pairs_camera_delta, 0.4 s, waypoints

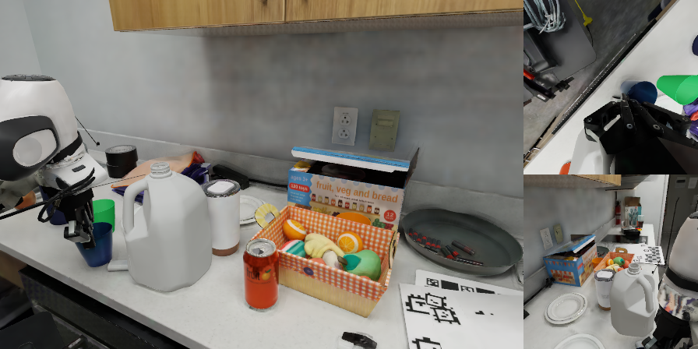R -367 144 648, -3 85 53, -28 -51 81, 3. Camera 448, -1 -93 -38

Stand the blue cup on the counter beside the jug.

position x=+1 y=-1 z=+2 rotation rx=-0.2 ry=-0.6 rz=+0.2 grip=-3
